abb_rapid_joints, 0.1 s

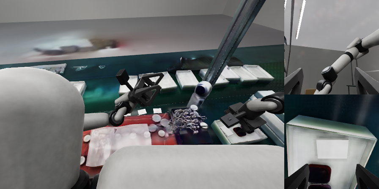R joints -96 86 -115 -112 -8 -1 -52, 294 -340 83, -1 -1 -100, 95 32 -1, 56. L joints -33 56 -75 -117 88 -51 -78, 333 6 302, -18 -66 73, -97 26 0, 62. Torso joints 538. Base. Camera 63 59 519, 70 1 -72, 0 -100 -1
T_ROB_R: MoveAbsJ [-96.1,85.9,-115.3,-112.0,-8.0,-1.4,-51.9], vmax, fine, tool0;
T_ROB_R: g_MoveTo 56.0;
T_ROB_L: MoveAbsJ [-33.2,56.3,-75.4,-117.1,87.7,-51.5,-78.2], vmax, fine, tool0;
T_ROB_L: g_MoveTo 61.8;
Set_torso [537.9];
Set_base [0.0,0.0,0.0];

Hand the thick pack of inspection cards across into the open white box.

T_ROB_R: MoveAbsJ [-101.4,89.7,-113.9,-113.8,-6.7,-3.8,-58.4], vmax, fine, tool0;
T_ROB_R: g_MoveTo 57.8;
T_ROB_L: g_MoveTo 62.9;
